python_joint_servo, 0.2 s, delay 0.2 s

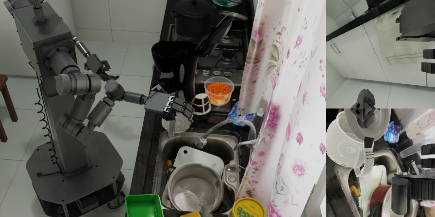R joints -111 103 -126 131 62 74 83, 419 -513 188, 64 0 -77, -2 100 -3, 121, tips -60 -30 152, -100 -165 147, -77 -187 143, -6 -90 63. L joints -107 -70 -151 3 -32 -80 53, 448 389 -170, 81 35 -47, 35 -93 -9, 122, tips -62 50 146, -92 188 127, -71 214 122, -11 105 32. Torso joints 139. Base. Head -40 50. Camera -358 -1686 1516, 37 63 -68, 86 -51 0
right.servo_j([-1.938, 1.791, -2.192, 2.294, 1.089, 1.293, 1.451])
right.gripper.move(0.121)
right.move_thumb(-0.060, -0.030, 0.152)
right.move_index(-0.100, -0.165, 0.147)
right.move_middle(-0.077, -0.187, 0.143)
right.move_ring(-0.006, -0.090, 0.063)
left.servo_j([-1.876, -1.221, -2.641, 0.046, -0.550, -1.392, 0.926])
left.gripper.move(0.122)
left.move_thumb(-0.062, 0.050, 0.146)
left.move_index(-0.092, 0.188, 0.127)
left.move_middle(-0.071, 0.214, 0.122)
left.move_ring(-0.011, 0.105, 0.032)
torso.move(0.139)
base.move(0.000, 0.000, 0.000)
head.move(-0.697, 0.872)

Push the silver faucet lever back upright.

right.servo_j([-1.894, 1.818, -2.184, 2.225, 1.099, 1.309, 1.464])
right.gripper.move(0.124)
left.gripper.move(0.124)
left.move_thumb(-0.061, 0.050, 0.146)
head.move(-0.695, 0.872)
